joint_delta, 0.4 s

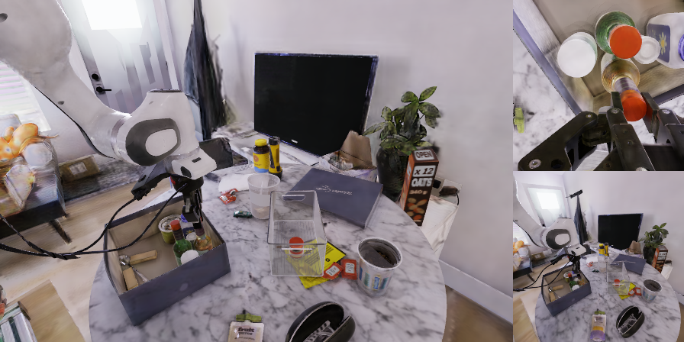R joints 9 6 -3 -145 -1 152 53, 464 51 167, 0 -1 -100, 72 69 0, 24. Camera 179 -436 601, 65 59 -48, 64 -76 -7

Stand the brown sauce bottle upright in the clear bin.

R495433499502505429486476
